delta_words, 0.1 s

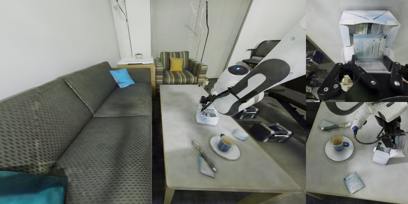R 395 401 564, 14 87 48, -96 0 28, 72. Camera 521, -1 54 84, 100 2 0

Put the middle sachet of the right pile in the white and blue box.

R down 5 near 4 tipaway 0 close 11
